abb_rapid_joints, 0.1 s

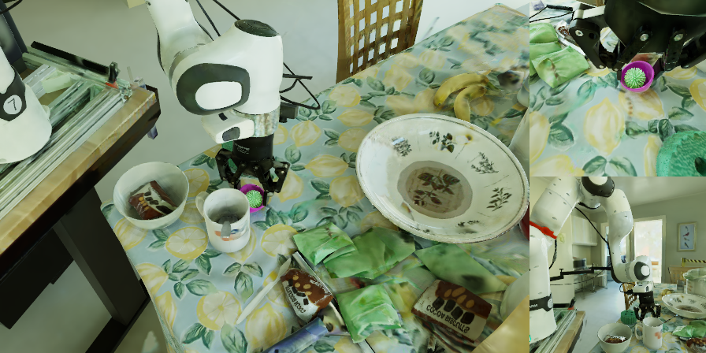R joints 22 31 -6 -134 -31 163 127, 471 119 35, 5 -20 -98, -99 -17 -2, 53. Camera 729 -345 749, -28 57 -77, 90 44 0
MoveAbsJ [21.6,31.1,-6.2,-134.0,-31.2,163.0,126.7], vmax, fine, tool0;
g_MoveTo 52.8;

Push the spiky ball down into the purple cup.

MoveAbsJ [21.2,32.6,-5.9,-134.1,-30.8,163.0,126.7], vmax, fine, tool0;
g_MoveTo 12.5;
